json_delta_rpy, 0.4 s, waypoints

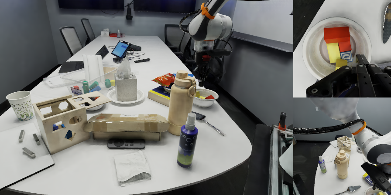R 428 -287 126, -13 6 -99, 33 94 2, 3. Camera 189 568 450, 50 -75 -44, -82 -57 3

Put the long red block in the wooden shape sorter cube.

{"arm": {"position": {"x": -20.7, "y": -24.5, "z": -15.1}, "rotation": {"roll": 2.7, "pitch": 3.9, "yaw": 3.7}, "grip": 0.70}}
